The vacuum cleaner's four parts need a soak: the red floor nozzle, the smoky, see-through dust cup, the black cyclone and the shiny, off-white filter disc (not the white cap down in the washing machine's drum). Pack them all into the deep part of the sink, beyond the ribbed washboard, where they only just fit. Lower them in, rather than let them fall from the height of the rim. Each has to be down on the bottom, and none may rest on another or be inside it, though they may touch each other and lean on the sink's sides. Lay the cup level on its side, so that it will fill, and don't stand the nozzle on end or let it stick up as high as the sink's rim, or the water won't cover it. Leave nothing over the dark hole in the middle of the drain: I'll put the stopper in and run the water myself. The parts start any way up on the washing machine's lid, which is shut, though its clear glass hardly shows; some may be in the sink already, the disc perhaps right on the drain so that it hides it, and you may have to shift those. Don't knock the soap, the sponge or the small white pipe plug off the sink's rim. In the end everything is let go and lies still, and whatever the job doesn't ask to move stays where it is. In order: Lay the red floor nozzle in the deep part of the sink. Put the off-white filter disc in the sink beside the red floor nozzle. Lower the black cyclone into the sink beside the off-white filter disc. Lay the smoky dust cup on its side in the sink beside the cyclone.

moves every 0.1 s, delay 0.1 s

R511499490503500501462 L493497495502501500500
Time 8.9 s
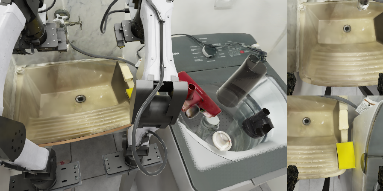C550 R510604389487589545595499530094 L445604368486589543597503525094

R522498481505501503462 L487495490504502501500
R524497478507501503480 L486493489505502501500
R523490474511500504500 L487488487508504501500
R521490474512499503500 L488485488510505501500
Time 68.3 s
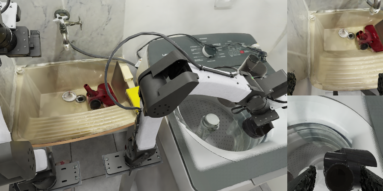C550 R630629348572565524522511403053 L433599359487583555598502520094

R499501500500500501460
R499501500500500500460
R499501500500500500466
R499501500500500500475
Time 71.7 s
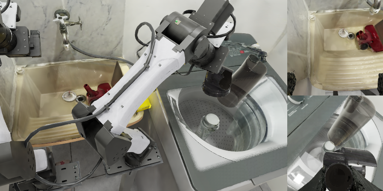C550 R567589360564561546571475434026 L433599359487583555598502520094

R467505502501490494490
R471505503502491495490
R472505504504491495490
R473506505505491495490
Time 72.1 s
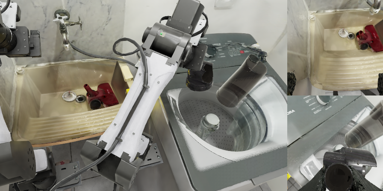C550 R554592365557559557581471449026 L433599359487583555598502520094

R475505505506491495490
R477504507508491495490
R478503509509491496490
R478502512510491497490
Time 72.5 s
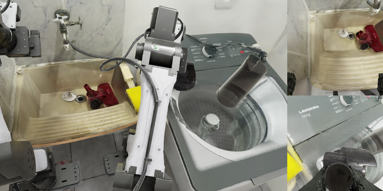C550 R542599368547559565588468466026 L433599359487583555598502520094

R477502513511491498490
R476503514511491499490
R473506515511491500490
R485498510511496501490
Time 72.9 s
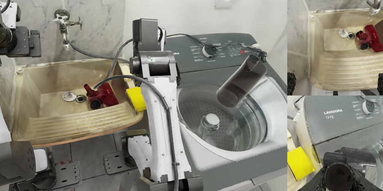C550 R531606372535558573593467482026 L433599359487583555598502520094

R484498510511496501490
R482500511511495502490
R473507513509491502490
R481502510509495502490
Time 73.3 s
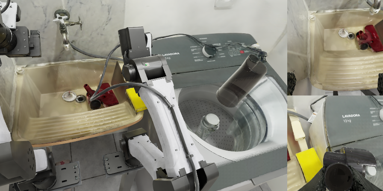C550 R523612375526557578594467493026 L433599359487583555598502520094

R480500511509495503490
R477501512509495504490
R471507513508493504490
R478503511507495503490
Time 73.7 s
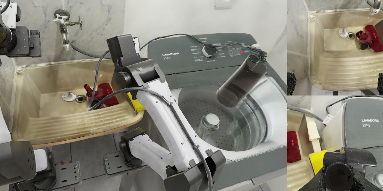C550 R514618377516557580594467504026 L433599359487583555598502520094

R477504512507496504490
R474505513506495504490
R467510514505493504490
R475505512505495504490
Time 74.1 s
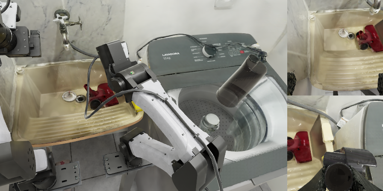C550 R505625379508558581594468514026 L433599359487583555598502520094

R473505512506495505490
R469505512506494506490
R462510512505492506490
R470504512504494506490
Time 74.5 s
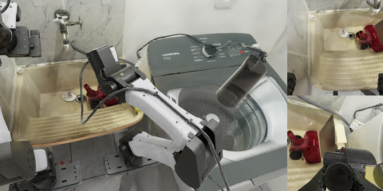C550 R496631381501559581592468522026 L433599359487583555598502520094

R469506511504494507490
R466507511504493508490
R459510511503491508490
R466506510503493507490
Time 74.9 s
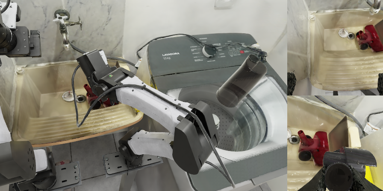C550 R487638383495561579590468529026 L433599359487583555598502520094

R465505510503492508490
R463506509503491509490
R457512510502490508490
R465507508502491507490
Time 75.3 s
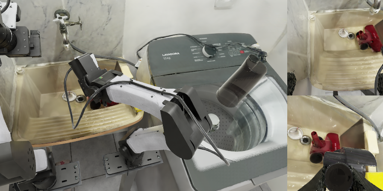C550 R478645384488562577588471537026 L433599359487583555598502520094

R463506509502490508490
R461506509502490508490
R456512509501488507490
R463508507502489506490
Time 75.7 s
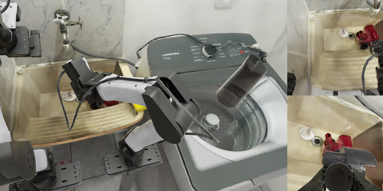C550 R469653385481565574586475545026 L433599359487583555598502520094

R463505509502489507490
R459505510502488508490
R454511510501486507490
R460504509502488507490
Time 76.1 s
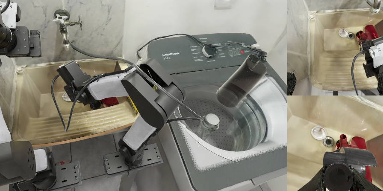C550 R461661386474568569582478553026 L433599359487583555598502520094

R456498512503487509490
R451495516503487511490
R445499519502485511490
R454494517503488510490
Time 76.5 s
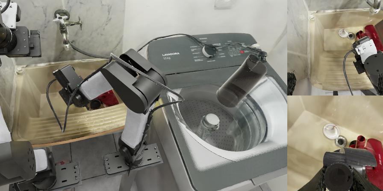C550 R452670387467571562577482562026 L433599359487583555598502520094

R454493519503488511490
R452495521503487511490
R450499523503486511490
R459497521503488510490
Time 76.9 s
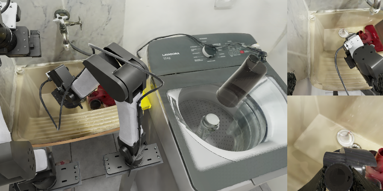C550 R442676389458572555571487570026 L433599359487583555598502520094

R466494523504491509490
R470491525505493509490
R472491526505495509490
R476491524505495508490
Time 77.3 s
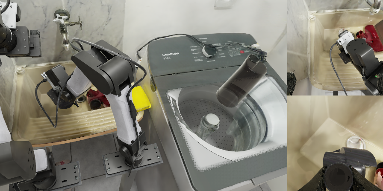C550 R435681392453572551566491574026 L433599359487583555598502520094

R478490521504496507490
R480489520505496507490
R481488520505496507490
R483489520505497506490
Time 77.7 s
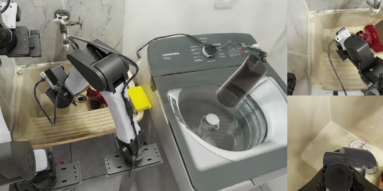C550 R431684394451572549565493576026 L433599359487583555598502520094

R483489520505497506490
R483488520505497506490
R485487518505497506490
R487485517505497506490
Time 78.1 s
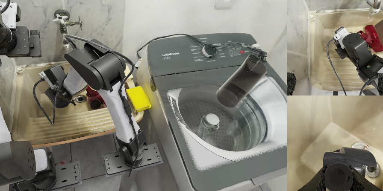C550 R430685395450572549565494576026 L433599359487583555598502520094

R488484515505497506490
R488484515505497506490
R488484515505498505490
R489484515505498505490
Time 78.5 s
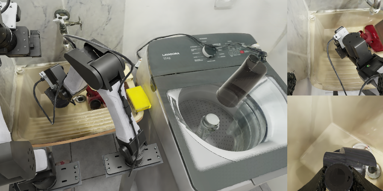C550 R429685396449571548564494577026 L433599359487583555598502520094

R491486513505498505490
R494491508503498503490
R497496502
R498499500
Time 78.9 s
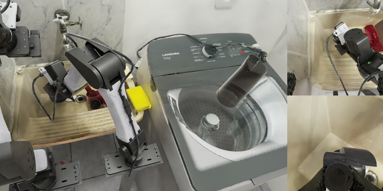C550 R427682400446567550563493577026 L433599359487583555598502520094

hold
hold
hold
R488510501498496502490
R476519503497491504490
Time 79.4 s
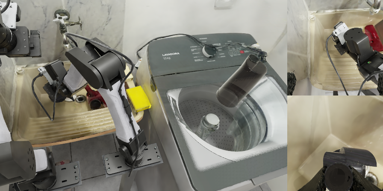C550 R426682400445567550562494578026 L433599359487583555598502520094

R474520503496489504490
R476523507497490504490
R479522511498492505490
R479521513499493505490
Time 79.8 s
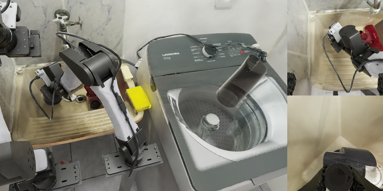C550 R419690402439567542555498583026 L433599359487583555598502520094

R487521512500495503490
R492517510500497502490
R494513510
R496511509
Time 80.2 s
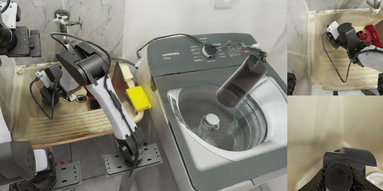C550 R415698406436566539552501585026 L433599359487583555598502520094

R497507506
R499507505
R499506504
R499507505
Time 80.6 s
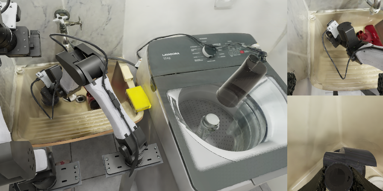C550 R414700408435566539552501585026 L433599359487583555598502520094

R499508505
R499508505
R500507504500501500490
R501504502
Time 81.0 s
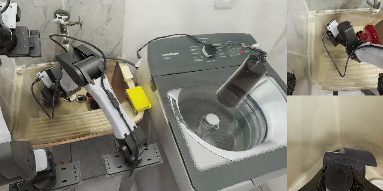C550 R413703410435565539552500585026 L433599359487583555598502520094

R501502500
hold
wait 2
R501502500
R501502500
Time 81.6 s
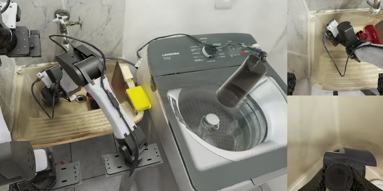C550 R413703410435565539552500585026 L433599359487583555598502520094

R502502500
R502502500
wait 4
R501501500499500500540
R501501500499500500540
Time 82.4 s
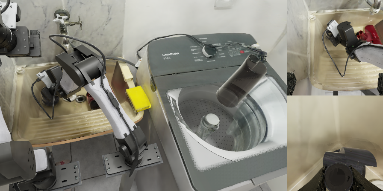C550 R413703410435565539552500585030 L433599359487583555598502520094

R501501500499500500540
R502502499499500499531
R502503499499500499525
R501503498499500499511
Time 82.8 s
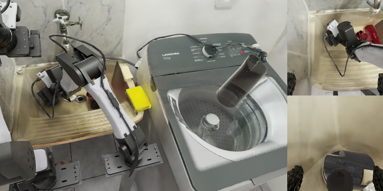C550 R413703410435565540552500585087 L433599359487583555598502520094

R502502499
R501502499
R501503498
R501502498
R501502498
R509494493
R517486488
R533473487502503499500
R539451493507506500500
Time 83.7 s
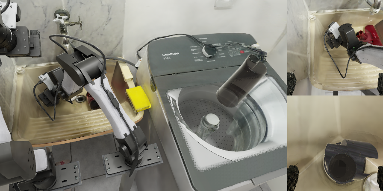C550 R418706407437568538552501585093 L433599359487583555598502520094

R543433504516510504500
R546427511522514505500
R553433509523516504500
R558439508523517503500
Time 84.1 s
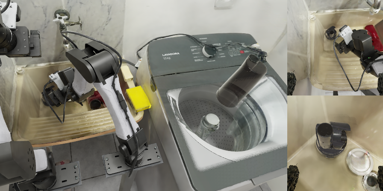C550 R434694403442566548560495579093 L433599359487583555598502520094

R558437509523517503500
R557434510524518503500
R556432510524518503500
R556432509523517502500
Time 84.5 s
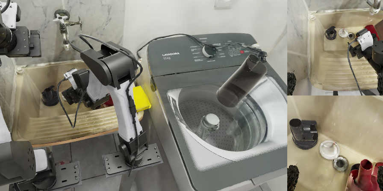C550 R453681403452556567573484566093 L433599359487583555598502520094

R558434508522517501500
R559435508521518500500
R559439505520518500500
R560442503519519499500
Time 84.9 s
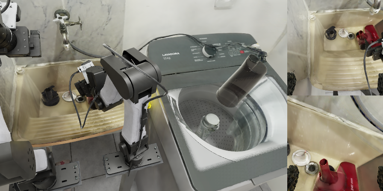C550 R470663405464541584584475548093 L433599359487583555598502520094

R563448501518519499500
R565452499517520498500
R566458496515520498500
R566460493515520499500
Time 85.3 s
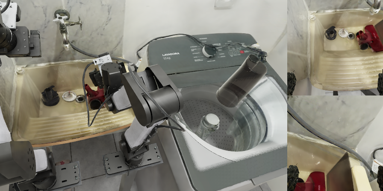C550 R489646407481523595592470525093 L433599359487583555598502520094

R559468492512518500500
R552476490510516500500
R545480490509514500500
R530487491506510499500
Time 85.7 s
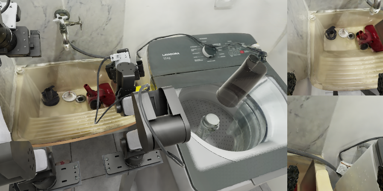C550 R508636406500510599595470503093 L433599359487583555598502520094

R531485491507509500500
R534483490508510501500
R543480488510512502500
R527483489509508502500
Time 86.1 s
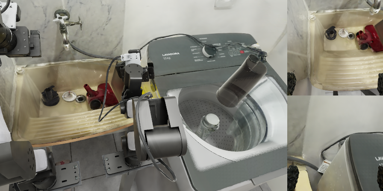C550 R520633405514506599595472489093 L433599359487583555598502520094

R525483488509506503500
R528483487510506503500
R538480485511509505500
R524484488510505504500
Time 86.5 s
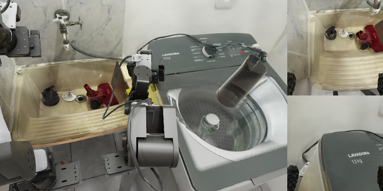C550 R532629403526500597593474475093 L433599359487583555598502520094

R521484487510504504500
R524485485510505505500
R533483482510508505500
R522484486509504504500
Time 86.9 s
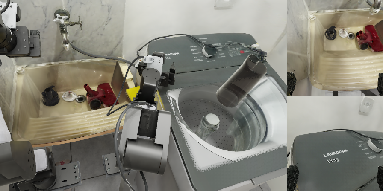C550 R543627399537496593591479463093 L433599359487583555598502520094

R520485485509503504500
R522486484508504505500
R530485480509506505500
R519488485507503504500
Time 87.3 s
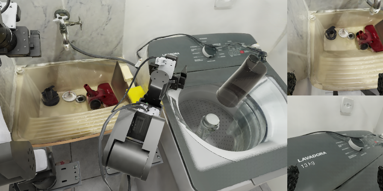C550 R554623395547492588587485453093 L433599359487583555598502520094

R519490485506503505500
R520487484506503505500
R528485478506506506500
R518487485505503505500
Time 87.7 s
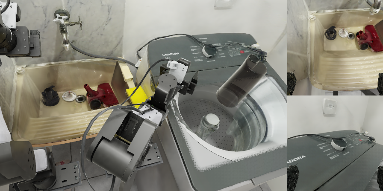C550 R564621388556490582582491443093 L433599359487583555598502520094

R517485486504502505500
R519484484504503505500
R526482477505505506500
R516484484504503505500
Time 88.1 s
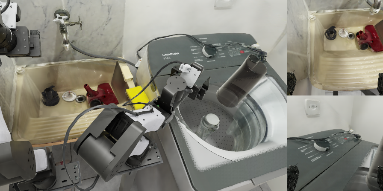C550 R574619381564490576576497435093 L433599359487583555598502520094

R514486484504502506500
R516485482504502506500
R522482475504505506500
R515483482504503505500
